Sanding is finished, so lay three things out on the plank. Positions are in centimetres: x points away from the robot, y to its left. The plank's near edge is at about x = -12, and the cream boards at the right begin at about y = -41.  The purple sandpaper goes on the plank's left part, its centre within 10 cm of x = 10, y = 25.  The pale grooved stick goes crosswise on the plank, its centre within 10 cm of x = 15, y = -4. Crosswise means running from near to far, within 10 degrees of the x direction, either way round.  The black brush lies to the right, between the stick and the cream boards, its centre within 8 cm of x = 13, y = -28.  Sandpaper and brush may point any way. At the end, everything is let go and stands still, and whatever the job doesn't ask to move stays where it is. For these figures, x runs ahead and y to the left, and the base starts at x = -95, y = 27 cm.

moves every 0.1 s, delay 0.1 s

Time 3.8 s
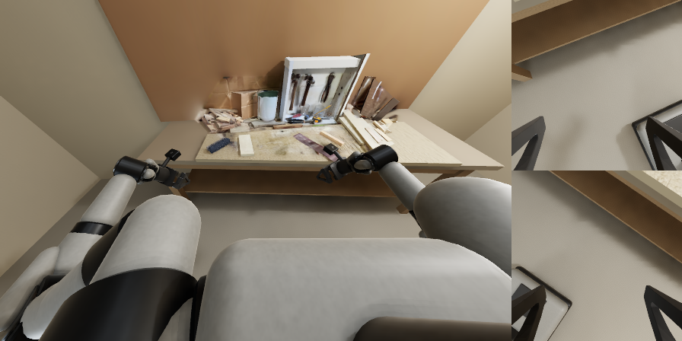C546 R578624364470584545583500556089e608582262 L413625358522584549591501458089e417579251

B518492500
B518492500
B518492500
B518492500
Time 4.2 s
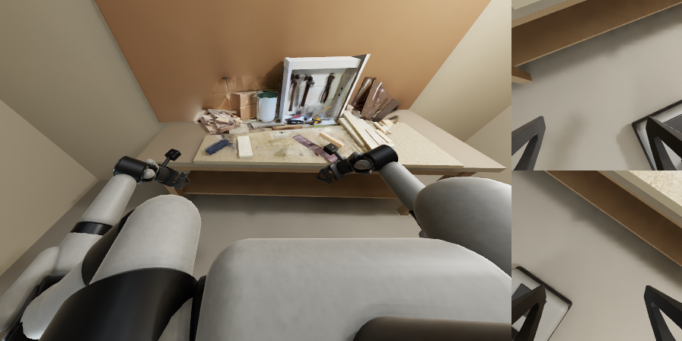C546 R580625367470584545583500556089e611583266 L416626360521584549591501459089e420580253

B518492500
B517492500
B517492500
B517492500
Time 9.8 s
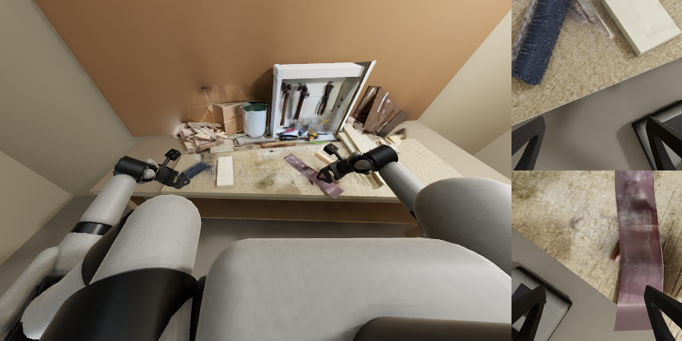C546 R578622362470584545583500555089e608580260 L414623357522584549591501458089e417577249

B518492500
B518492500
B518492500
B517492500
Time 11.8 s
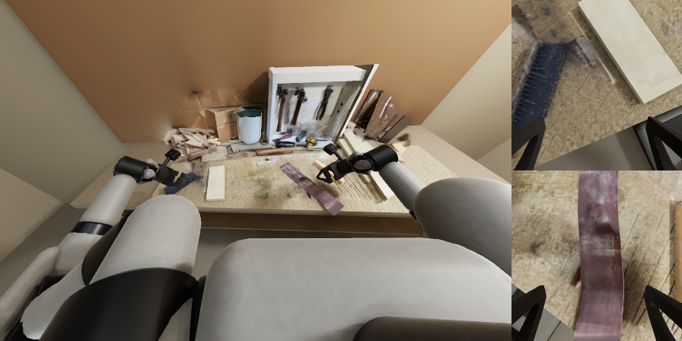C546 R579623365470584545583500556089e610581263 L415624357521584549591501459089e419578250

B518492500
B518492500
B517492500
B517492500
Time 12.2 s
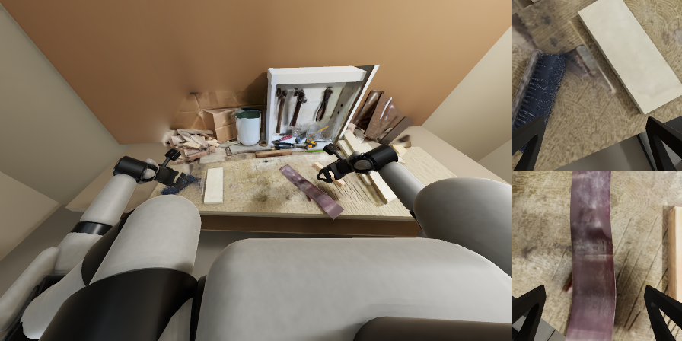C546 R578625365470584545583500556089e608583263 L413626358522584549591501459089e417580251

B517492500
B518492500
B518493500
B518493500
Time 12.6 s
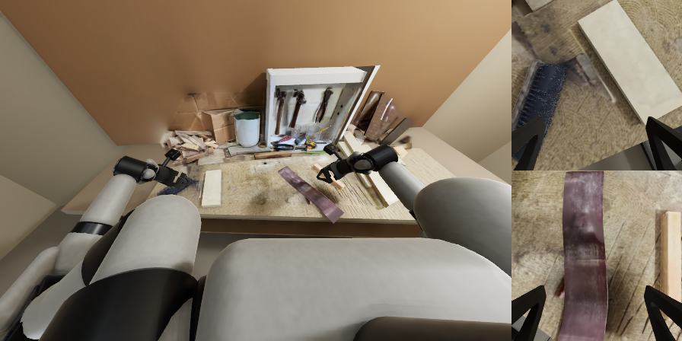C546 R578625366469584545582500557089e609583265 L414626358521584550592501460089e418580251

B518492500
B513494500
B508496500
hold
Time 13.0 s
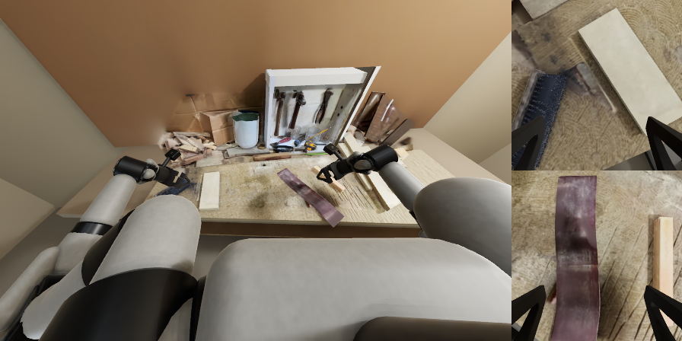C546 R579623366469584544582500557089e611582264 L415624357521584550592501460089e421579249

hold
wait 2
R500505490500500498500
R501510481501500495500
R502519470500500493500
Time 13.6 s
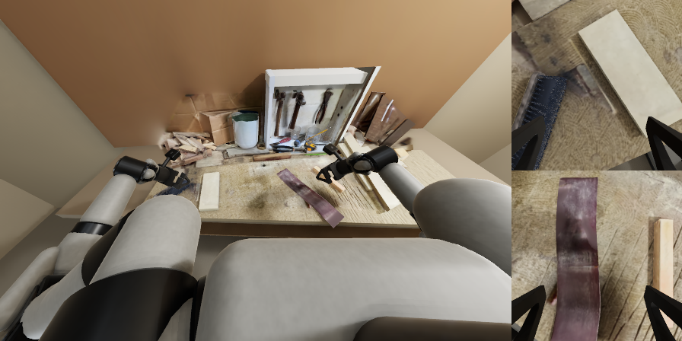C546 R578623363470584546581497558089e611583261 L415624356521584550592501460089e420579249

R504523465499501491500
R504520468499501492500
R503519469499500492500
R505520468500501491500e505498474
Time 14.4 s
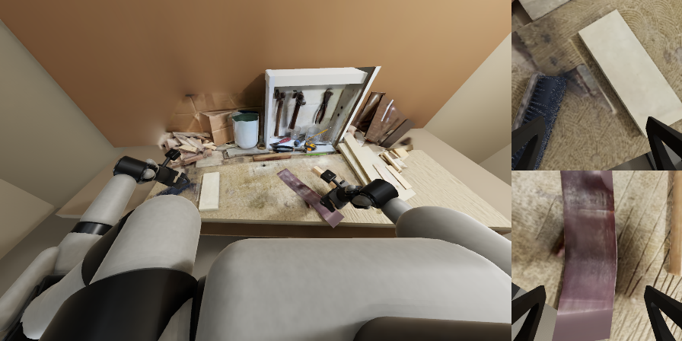C546 R580638339490587548580478556089e615583243 L415624356521584550592501460089e420579249

R502521474499499493500
R503518480499499494500
R499516484499500497500
R500513487500500497500
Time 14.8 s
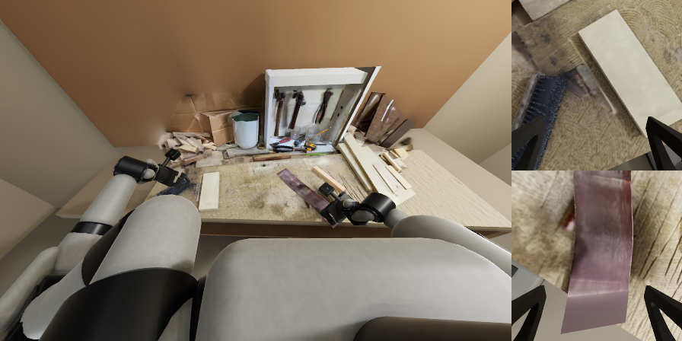C546 R582645331497588547578473557089e619576241 L415624356521584550592501460089e420579249

R500507492
R502507497499500500500
R503507501499500502500
R505508503
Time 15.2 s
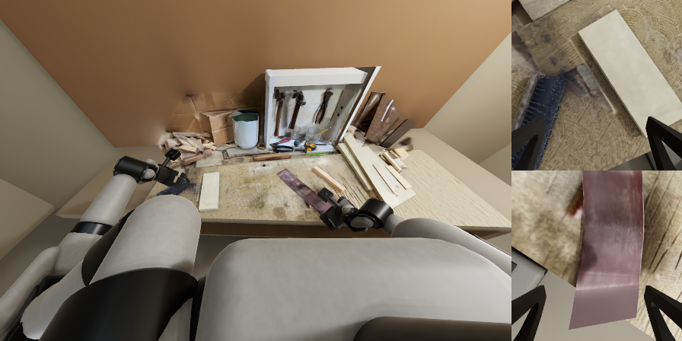C546 R581648328497589546578473557089e620576241 L415624356521584550592501460089e420579249

R505505503499500501500
R505504503498499503500
R505503504498499504500e501499500
R508504504497500504500e501499501
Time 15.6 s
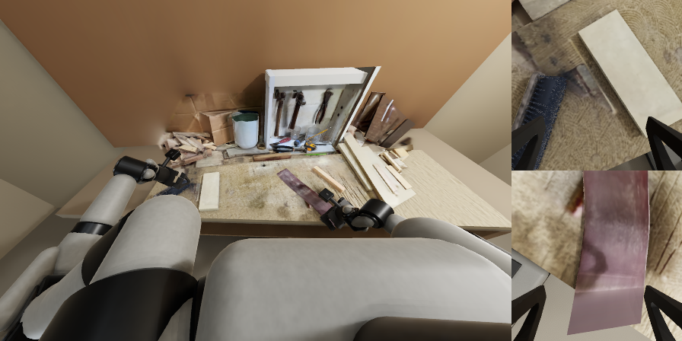C546 R583649330493589545578477558089e620575241 L415624356521584550592501460089e420579249

R504504501498501503500
R502502501
hold
hold
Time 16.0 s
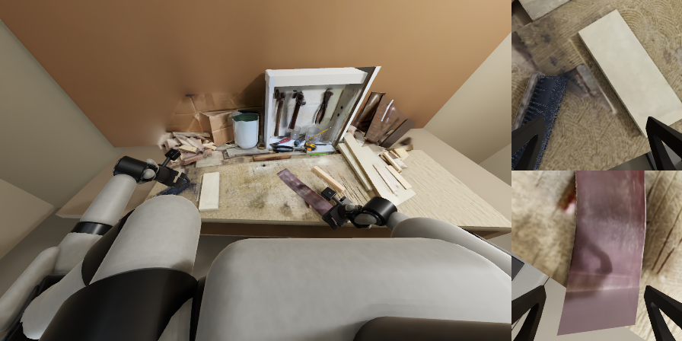C546 R584650330492590543579479558089e620575241 L415624356521584550592501460089e420579249

hold
R500509501
R500518500
R504518500
R506509506
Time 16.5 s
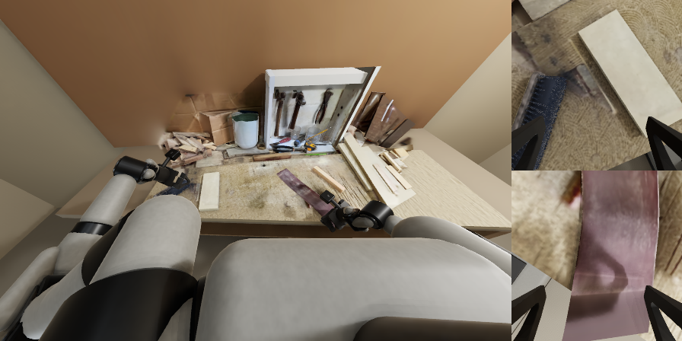C546 R584655329491590542579481558089e619576242 L415624356521584550592501460089e420579249

R508503509
R509502508
R508503505498500502500
R506503504497500505500e506490509
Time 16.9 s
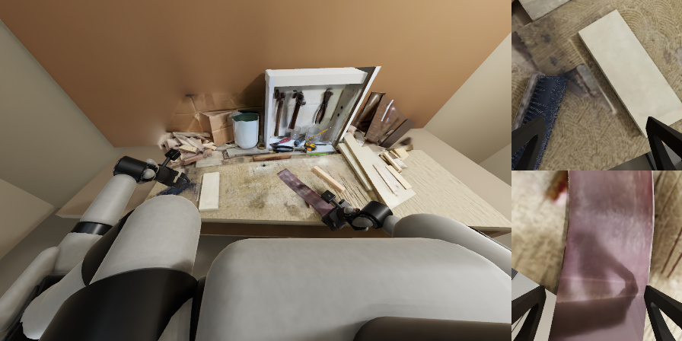C546 R587658331491590542579481558089e619576243 L415624356521584550592501460089e420579249

R505503504496500507500e506489510
R506503504495499507500
R506504504494499508500
R504504502494499509500
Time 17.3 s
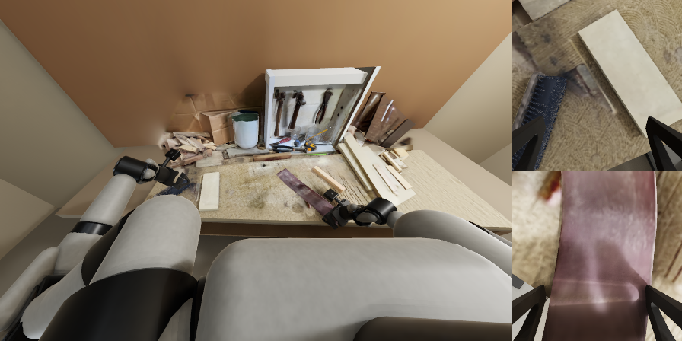C546 R588659333481591537581493559089e621574245 L415624356521584550592501460089e420579249

R504503502497500505500
R503502501
R500501501500500500495
R501501501500500500495
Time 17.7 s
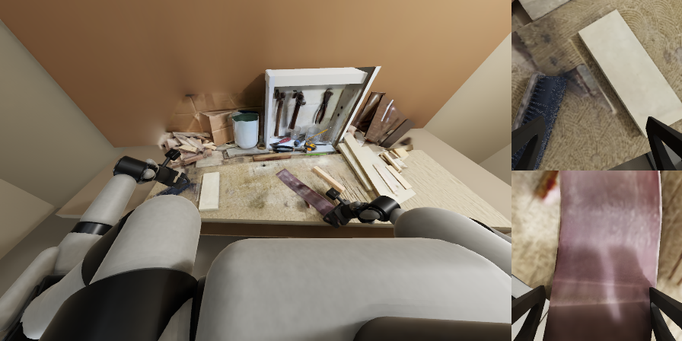C546 R588660333476591533581500559088e621573247 L415624356521584550592501460089e420579249

R502500501500500500492
R501500500500500500492
R501500500500500500495
R501500500500500500495
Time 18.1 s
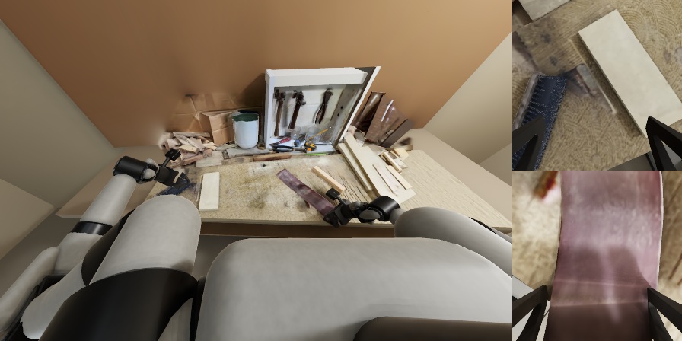C546 R589660333476591533581500559085e621572247 L415624356521584550592501460089e420579249

R501492500500500500506
R500485500
R500479500
R500480496
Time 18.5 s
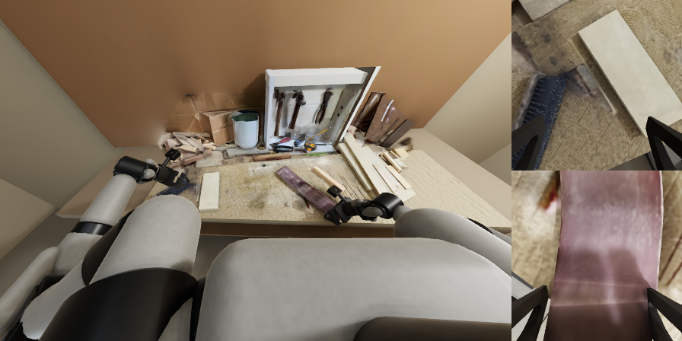C546 R588654335474590534581501559085e622570247 L415624356521584550592501460089e420579249

R501490495
R500499494e503493502
R499504494e502496502
R500502497
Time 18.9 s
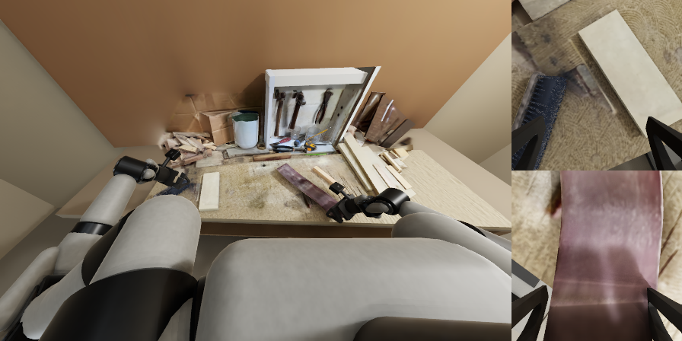C546 R589651333475591533581501559085e624567247 L415624356521584550592501460089e420579249

hold
hold
hold
hold
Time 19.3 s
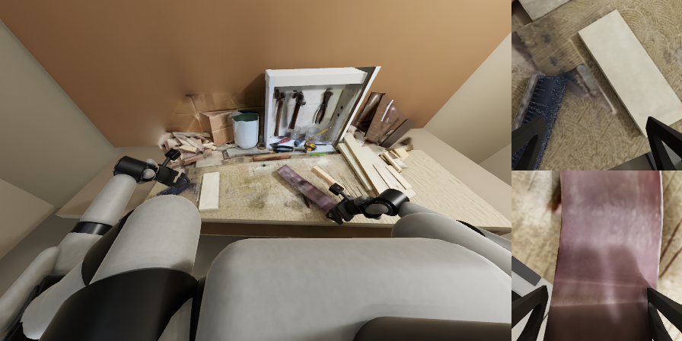C546 R589652333475591533581501559085e624567247 L415624356521584550592501460089e420579249

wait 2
R488500503
R476500505
R466497510501499500500
R465493516
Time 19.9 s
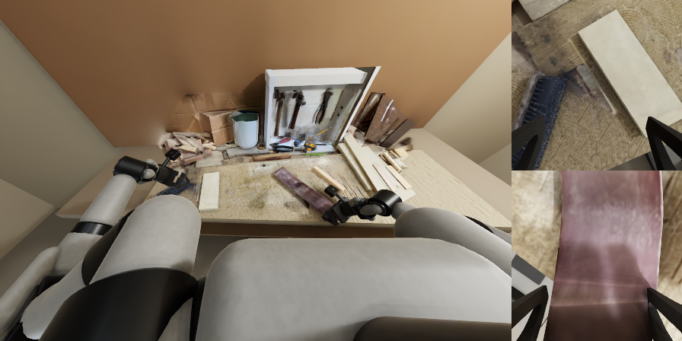C546 R581654332476592531581501559085e621571249 L415624356521584550592501460089e420579249

R465493516
R464494515502499501500
R463495514e484517517
R464496514
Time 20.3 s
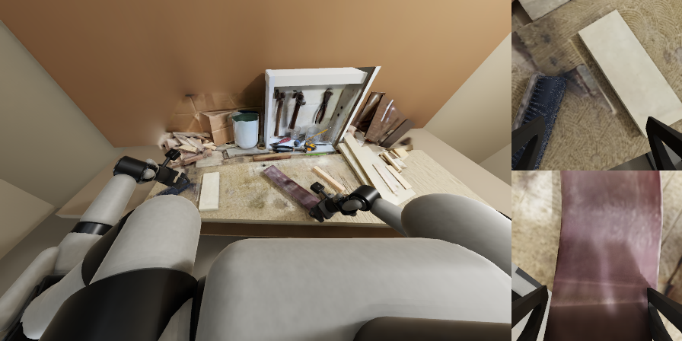C546 R566652336474591531579502561085e615579254 L415624356521584550592501460089e420579249

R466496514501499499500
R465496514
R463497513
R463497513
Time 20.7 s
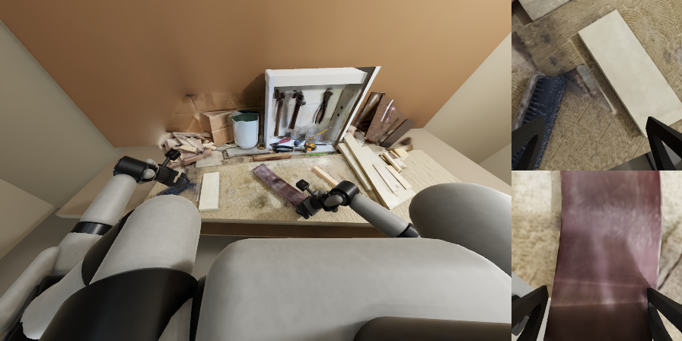C546 R552652339475592531579501562085e607586260 L415624356521584550592501460089e420579249

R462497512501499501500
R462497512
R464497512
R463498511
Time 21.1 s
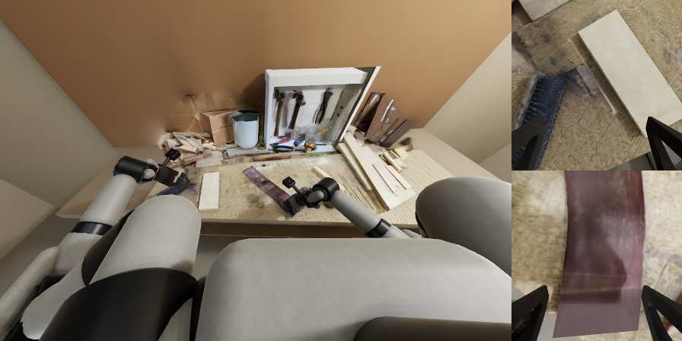C546 R540652342474591532578501562082e599592265 L415624356521584550592501460089e420579249

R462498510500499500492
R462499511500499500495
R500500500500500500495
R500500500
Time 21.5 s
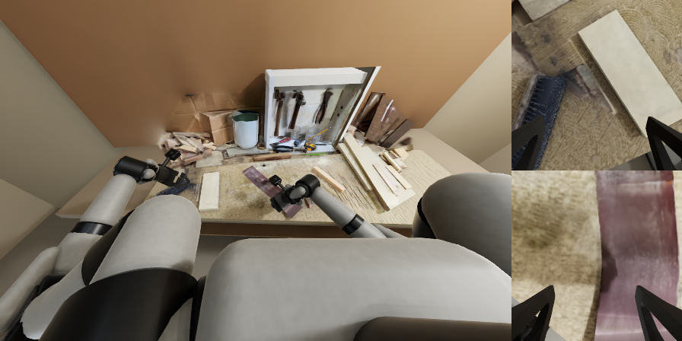C546 R526652345473591532578501563073e589596270 L415624356521584550592501461089e420579249

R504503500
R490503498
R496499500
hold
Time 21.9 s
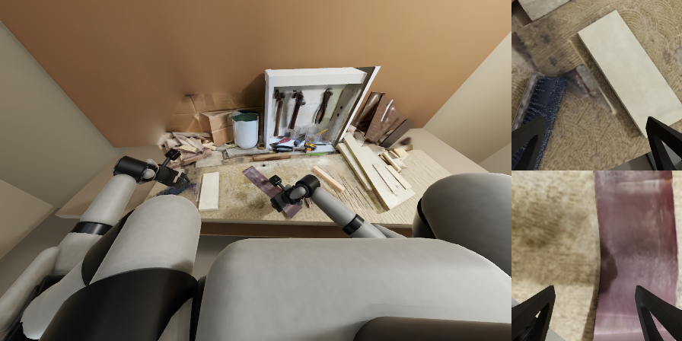C546 R527652345474591531578501563073e589596270 L415624356521584550592501460089e420579249

hold
R504497496502499497518
R508494493504498493518
R514491487508497489511
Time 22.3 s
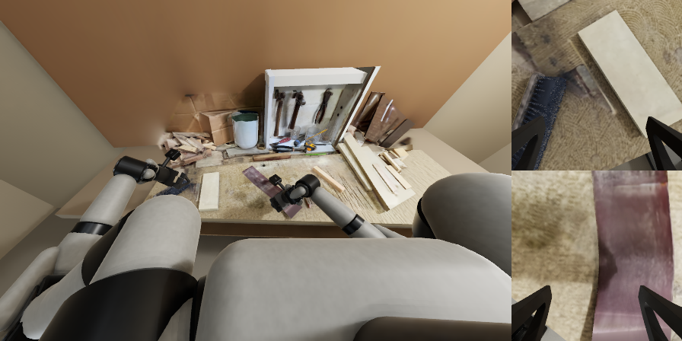C546 R528651345476591534578497563084e589596269 L415624356521584550592501460089e420579249

R519494482508497487500e508504479
R514498485505497491500e503506481
R509499486503498493500
R509497487504498493500
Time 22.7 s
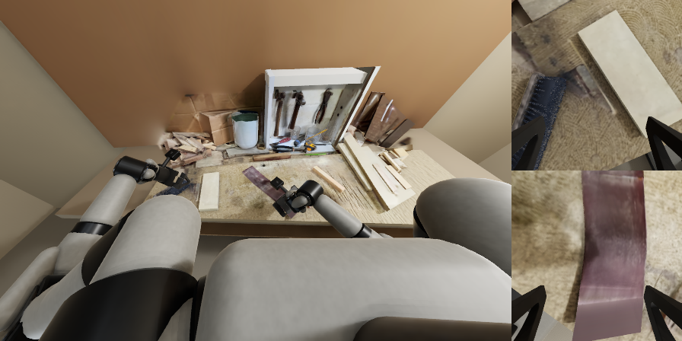C546 R533647340488589544573479565089e592597264 L415624356521584550592501460089e420579249

R510496489504498493500
R510503495501499496500
R506507499e499503493
R505509501498500501500e498504493
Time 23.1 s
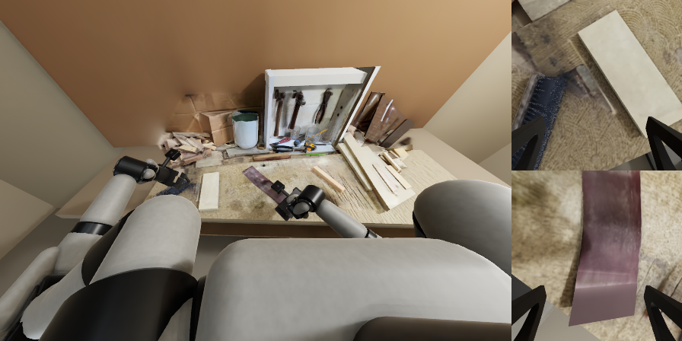C546 R537647339493588547570471565089e594596262 L415624356521584550592501460089e420579249

R502508499498500502500
R501505501497500504500
R503505502496500505500
R505505503496500505500
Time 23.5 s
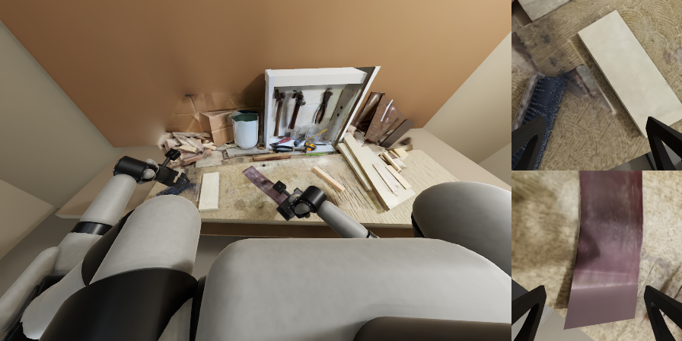C546 R538648339489589544572477565089e594597260 L415624356521584550592501460089e420579249

R504505500498499502500
R503503500
hold
hold
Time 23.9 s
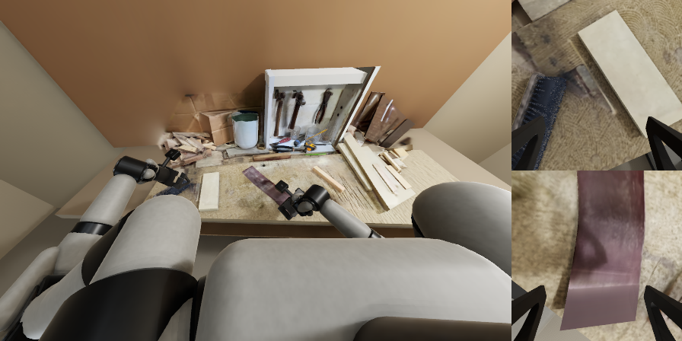C546 R539649339487590542572479566089e595596260 L415624356521584550592501460089e420579249

hold
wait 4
R500506500
R500511501
R501515501
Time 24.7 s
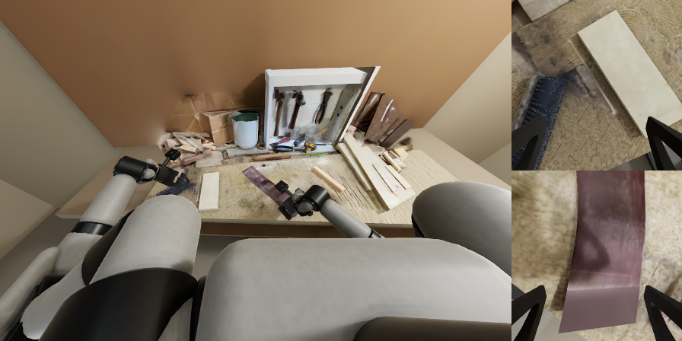C546 R539651340487590542572479566089e595596261 L415624356521584550592501460089e420579249

R500514500
R501512501
R502510502
R504507503
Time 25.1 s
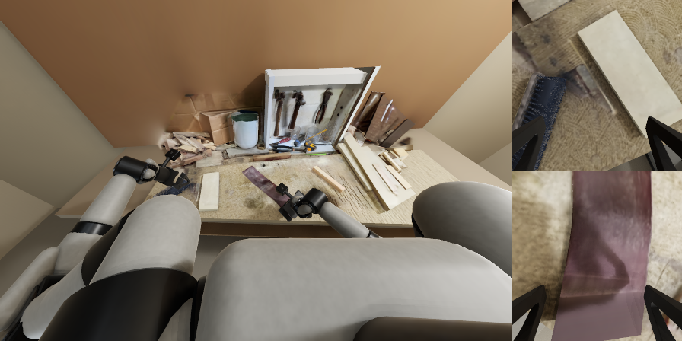C546 R540657340487590542572480566089e595596261 L415624356521584550592501460089e420579249

R506503505
R506502505498500502500
R506503505496501505500
R505503504494501507500
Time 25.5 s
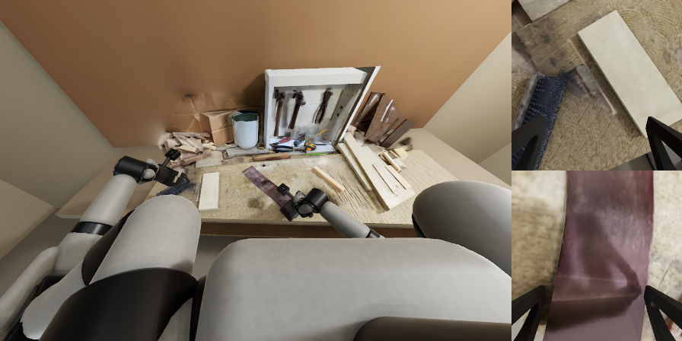C546 R542658342484591539573484567089e596595261 L415624356521584550592501460089e420579249

R503504503494500508500
R503504503494500508500
R503505502493500508500
R501504501496500505500
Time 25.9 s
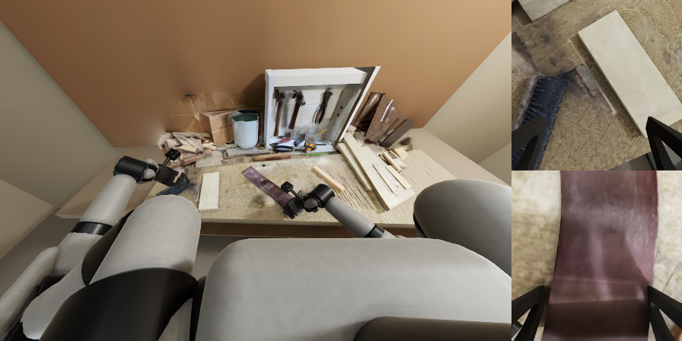C546 R543660343475592531574497568089e598594263 L415624356521584550592501460089e420579249

R501502501
R500502499500500500495
R500502499500500500495
R500501499500500500492
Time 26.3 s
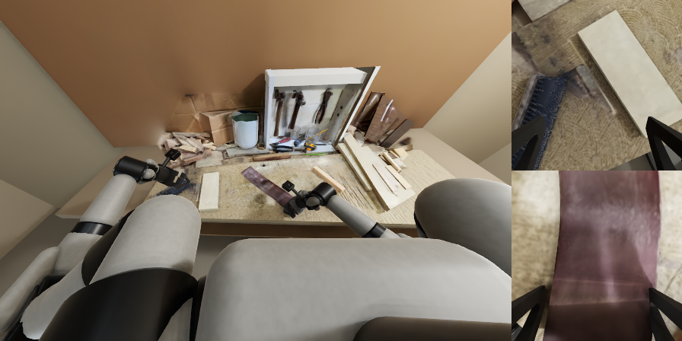C546 R543660344472591530574500568086e598593264 L415624356521584550592501460089e420579249

R500501498499500500492
R500501498499500500495
R500501499500500500495
R500496499500500500506
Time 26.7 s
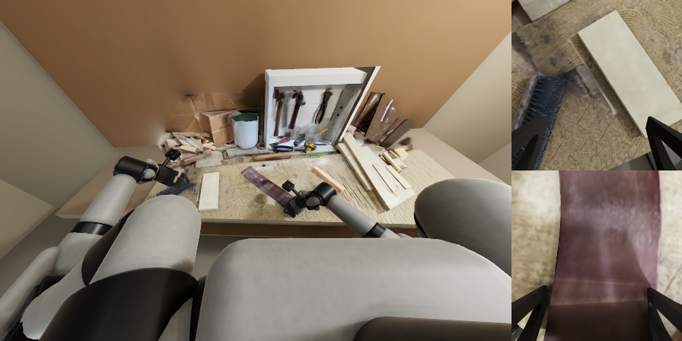C546 R543660344472591530573500568085e598593264 L415624356521584550592501460089e420579249

R500491499
R500487500
R500485501
R500490501
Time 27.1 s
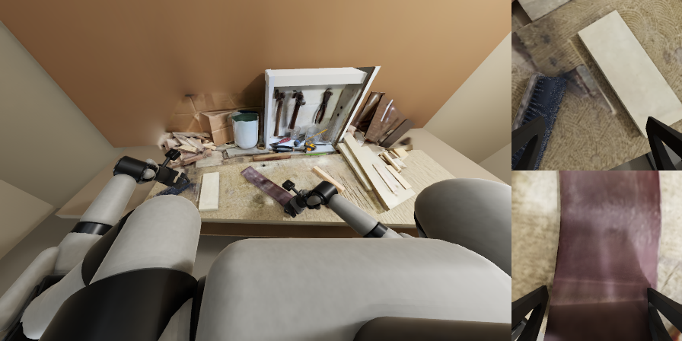C546 R543657343472592529573501568085e599593263 L415624356521584550592501460089e420579249

R500495502
R500498501
hold
R500498501
R500498501
R500498501
R500499501
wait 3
R490500503
R479500505500502500500
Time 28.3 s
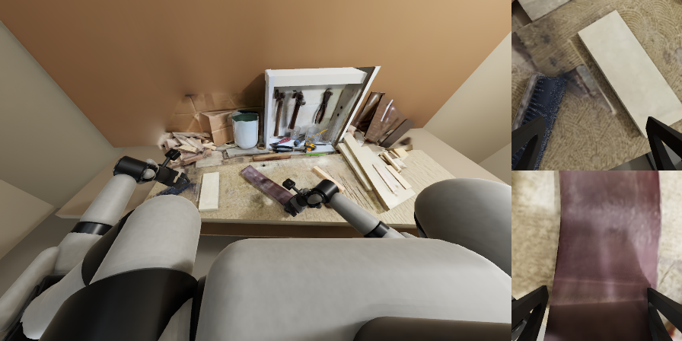C546 R543656343472592529574501568085e597593264 L415624356521584550592501460089e420579249

R468499506
R464500505
R466500507500502500500
R467500508
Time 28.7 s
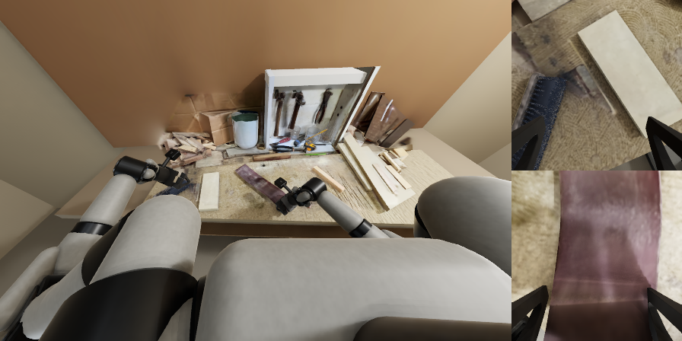C546 R531656345473592529575501566085e589597268 L415624356521584550592501460089e420579249

R464499507
R465500506500501501500
R473505506
R480510504501501500500
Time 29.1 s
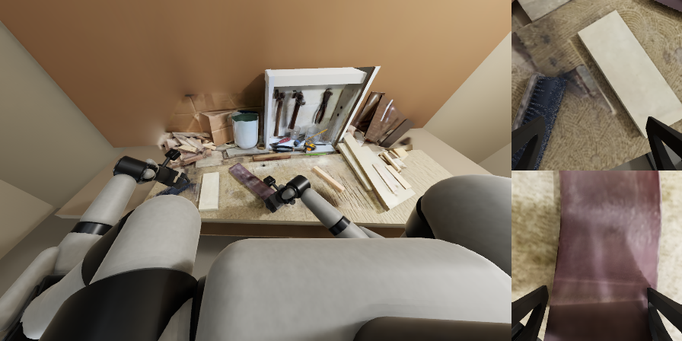C546 R519656347473592530576502565085e580600271 L415624356521584550592501460089e420579249

R490510502
R495507500
R497505499
R497506499
